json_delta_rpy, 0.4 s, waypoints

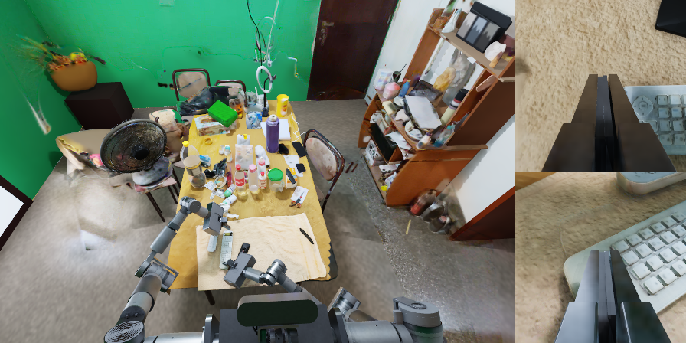R 394 201 41, 46 69 -55, 83 -56 -1, 0. L 575 186 83, -3 -57 -82, -100 8 -2, 0. Camera -63 36 1266, 66 -2 -75, -5 -100 -2

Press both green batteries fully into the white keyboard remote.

{"right": {"position": {"x": -1.2, "y": 0.1, "z": -5.6}, "rotation": {"roll": -0.1, "pitch": 0.1, "yaw": 0.1}}, "left": {"position": {"x": -0.8, "y": 0.6, "z": -2.4}, "rotation": {"roll": 0.0, "pitch": 0.1, "yaw": 0.0}}}
